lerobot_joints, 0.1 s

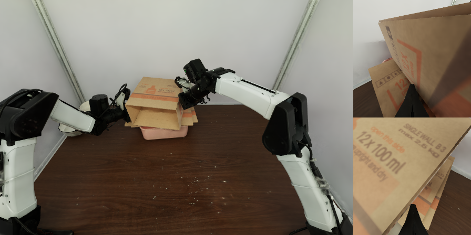R joints 37 136 135 -49 0 2, 486 -30 166, 50 38 -77, 59 -81 -2, 0. L joints -13 122 63 47 30 4, 522 193 121, 72 -67 -16, -68 -73 4, 0. Camera -113 -14 582, 77 2 -64, 2 -100 0
{"right_j1.pos": 37.3, "right_j2.pos": 136.3, "right_j3.pos": 134.7, "right_j4.pos": -49.2, "right_j5.pos": -0.3, "right_j6.pos": 1.6, "right_grip.pos": 0, "left_j1.pos": -13.1, "left_j2.pos": 121.7, "left_j3.pos": 63.5, "left_j4.pos": 47.3, "left_j5.pos": 29.6, "left_j6.pos": 3.7, "left_grip.pos": 0}

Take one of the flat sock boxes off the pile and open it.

{"right_j1.pos": 37.2, "right_j2.pos": 135.7, "right_j3.pos": 134.6, "right_j4.pos": -46.6, "right_j5.pos": 2.0, "right_j6.pos": 2.0, "right_grip.pos": 0, "left_j1.pos": -12.0, "left_j2.pos": 121.3, "left_j3.pos": 63.8, "left_j4.pos": 49.4, "left_j5.pos": 28.1, "left_j6.pos": 3.8, "left_grip.pos": 0}
